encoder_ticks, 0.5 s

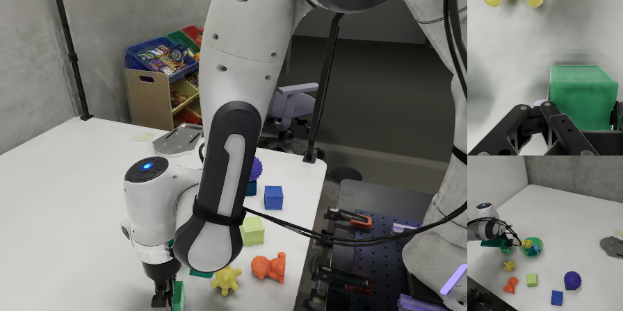R joints 16 45 2 -122 -10 166 7, 511 170 39, 0 -2 -100, -35 94 -2, 48. Camera 242 520 657, 29 -80 -52, -94 -34 0
2228,2558,2065,660,1935,3940,2124,48

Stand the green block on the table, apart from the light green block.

2235,2578,2059,673,1933,3950,2129,88
